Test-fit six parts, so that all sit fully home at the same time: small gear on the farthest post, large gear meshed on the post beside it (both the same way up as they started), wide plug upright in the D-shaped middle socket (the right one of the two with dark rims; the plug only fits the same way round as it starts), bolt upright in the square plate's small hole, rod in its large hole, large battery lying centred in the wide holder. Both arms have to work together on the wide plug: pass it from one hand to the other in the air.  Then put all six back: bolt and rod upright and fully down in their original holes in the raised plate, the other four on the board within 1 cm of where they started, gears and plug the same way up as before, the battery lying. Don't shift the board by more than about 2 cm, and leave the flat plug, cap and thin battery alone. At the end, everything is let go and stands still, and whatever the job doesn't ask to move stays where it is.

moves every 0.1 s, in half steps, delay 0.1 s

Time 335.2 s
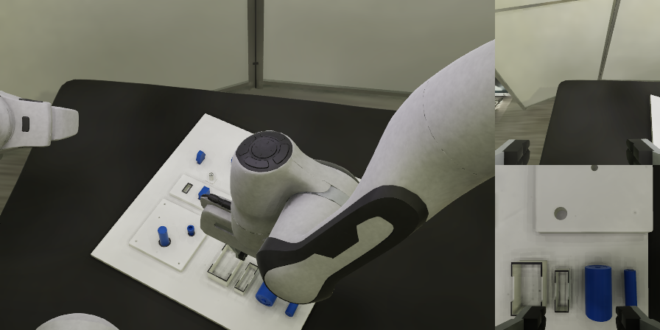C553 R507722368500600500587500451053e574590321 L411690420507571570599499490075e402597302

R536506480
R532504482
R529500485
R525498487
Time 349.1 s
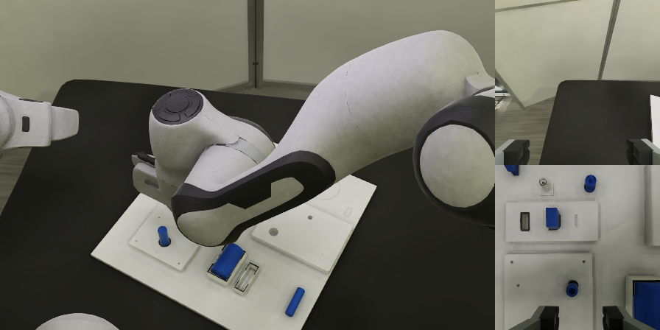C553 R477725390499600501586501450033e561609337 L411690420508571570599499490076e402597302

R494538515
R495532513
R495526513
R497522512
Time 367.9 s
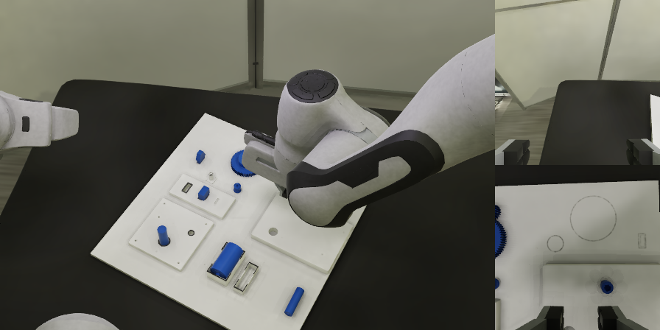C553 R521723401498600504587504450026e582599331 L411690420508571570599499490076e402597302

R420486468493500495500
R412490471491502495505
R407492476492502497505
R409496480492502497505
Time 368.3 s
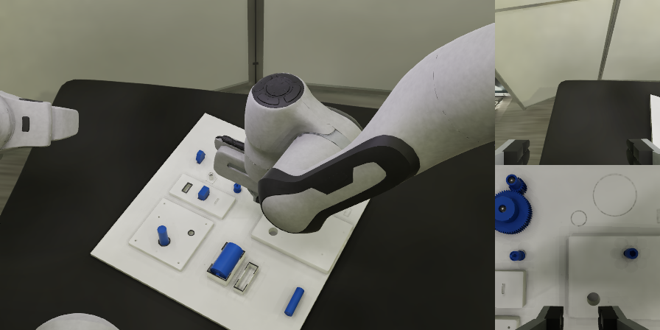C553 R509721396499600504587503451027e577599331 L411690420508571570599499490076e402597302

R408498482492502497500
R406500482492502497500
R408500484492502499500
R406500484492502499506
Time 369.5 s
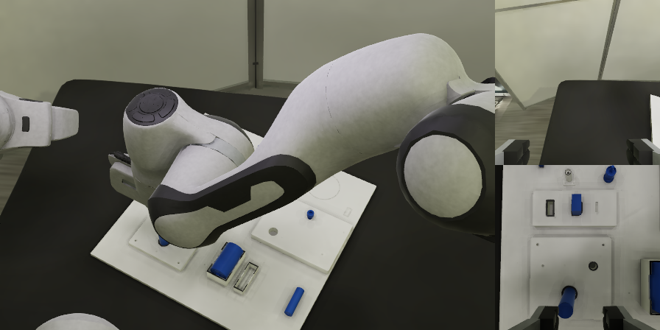C553 R468721388498600503587503451033e557610335 L411690420508571570599499490076e402597302

R482534500494502497500
R484532500494502497500
R488528501496502496500
R490522503
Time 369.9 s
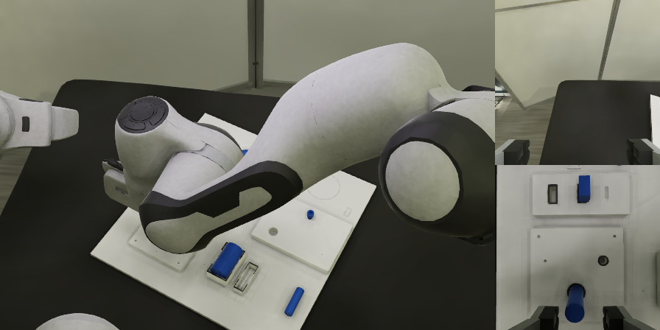C553 R466726388499600501587502450033e554613337 L411690420508571570599499490076e402597302

R494518503
R496516504
R496514504
R496514504
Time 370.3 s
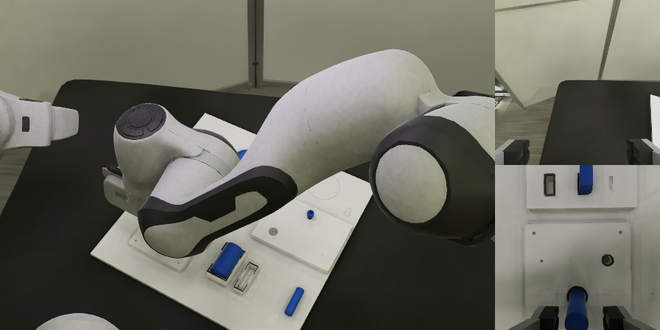C553 R465730388500600500586501450033e553616338 L411690420508571570599499490076e402597302

R494508503
R494504503
R494498503
R494496505
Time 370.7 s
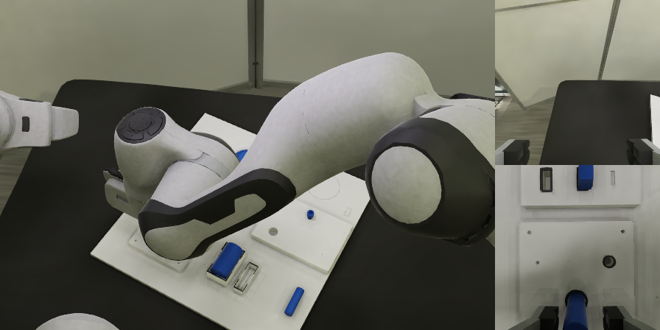C553 R465732388500600500586500450033e552617338 L411690420508571570599499490076e402597302

R494496505
R496496502
hold
hold
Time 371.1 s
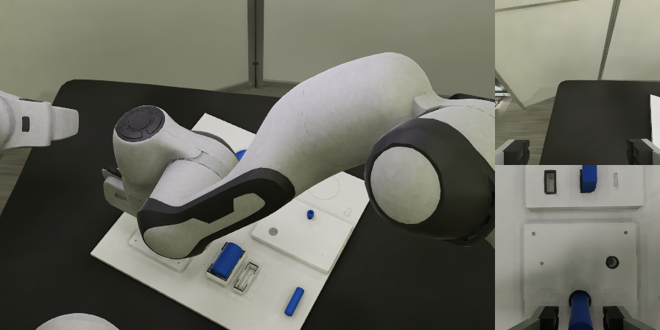C553 R465731388500600501586501450033e552617338 L411690420508571570599499490076e402597302

hold
hold
R502500498498498498466
R502498498498498498466
R500498498498498498480
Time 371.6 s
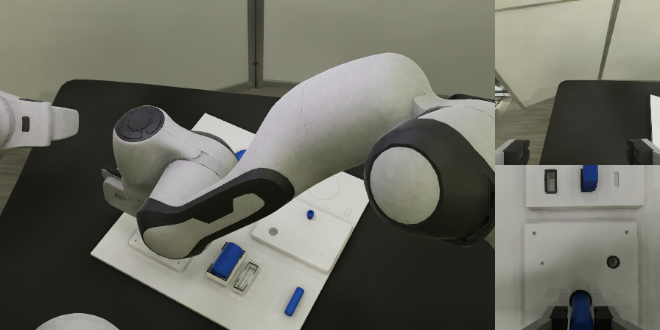C553 R465731388500600501586500450017e552617338 L411690420508571570599499490076e402597302

R500498498498498500484
R500498498498498500485
R500500500498498500485
R500488500
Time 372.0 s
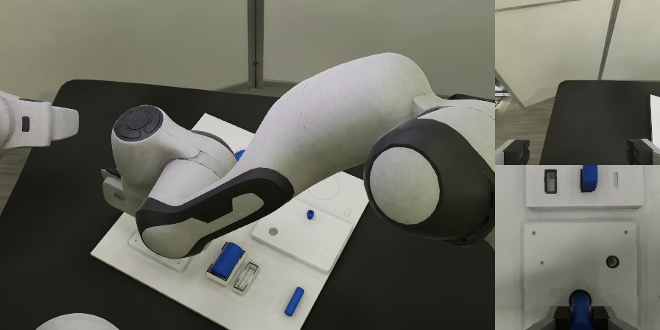C553 R465731388500600500587500450015e552617338 L411690420508571570599499490076e402597302

R500478500
R500468500
R502460498
R502452498
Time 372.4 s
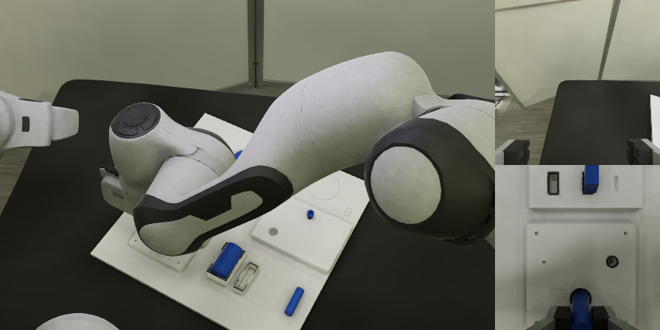C553 R464730388501600500587499451015e552617338 L411690420508571570599499490076e402597302

R504446498
R526444499
R552446500
R582460499
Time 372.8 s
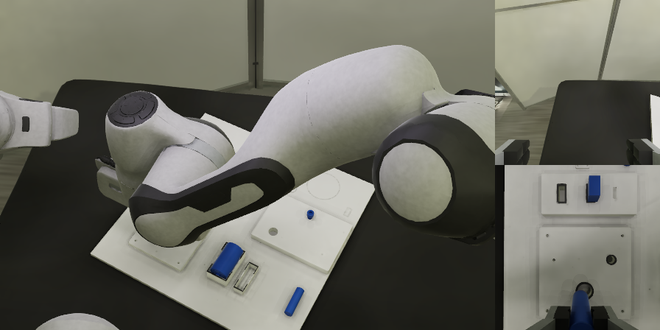C553 R464724389500600500587500451015e554615338 L411690420508571570599499490076e402597302

R606474497
R612484492
R613488488
R609488486502502504490
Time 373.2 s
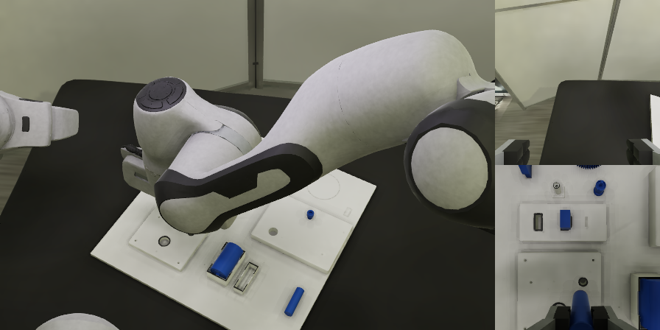C553 R476722392502600499587498451015e561610337 L411690420508571570599499490076e402597302

R605488485503502506490
R607488484503502506490
R609486486503502506490
R607488486
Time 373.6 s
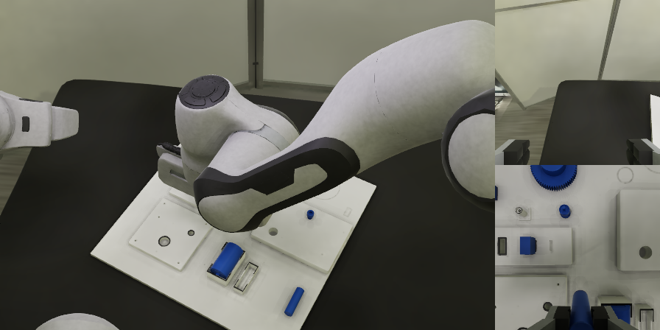C553 R490722393502600499587498450015e568605335 L411690420508571570599499490076e402597302

R601490487
R591492484
R579494483
R565494483
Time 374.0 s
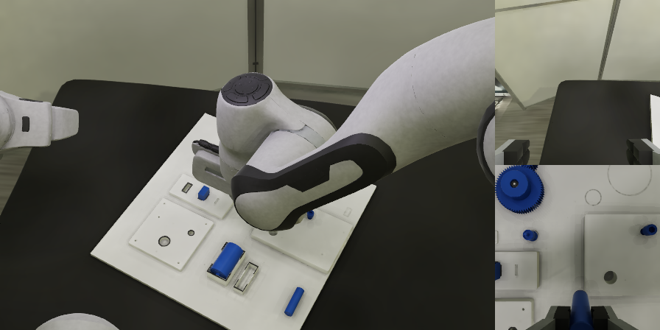C553 R504722394501600499587498450015e574601333 L411690420508571570599499490076e402597302

R550494482
R536500482
R526506483
R520510484
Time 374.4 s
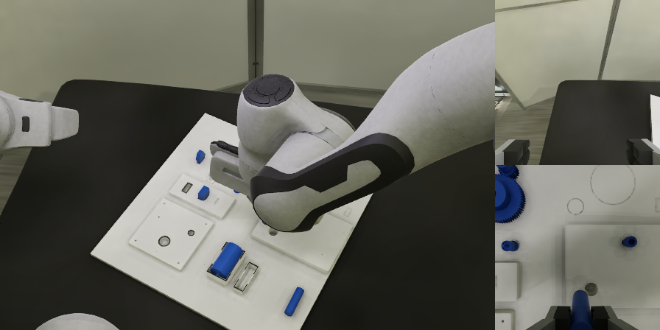C553 R510723394501600499587498450015e577599332 L411690420508571570599499490076e402597302

R519514486
R519516490
R519520492
R517518492
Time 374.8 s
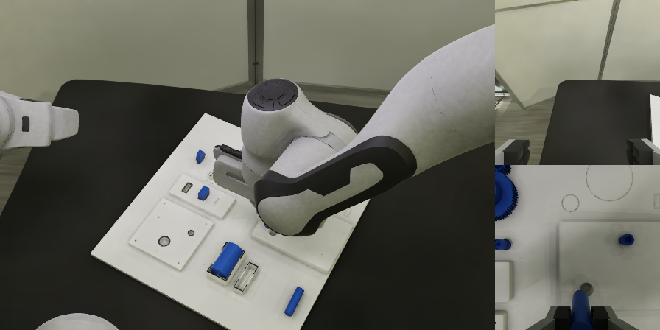C553 R511724393501600499587498450015e578600332 L411690420508571570599499490076e402597302

R513516493
R510512495
R508510495504500504490
R508508495506500503490
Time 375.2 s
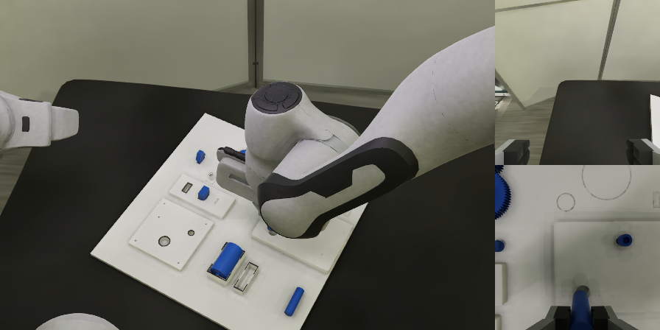C553 R512725393501600498586498450015e578600332 L411690420508571570599499490076e402597302

R508508495506500503490
R508506495
R506502495
R504496498
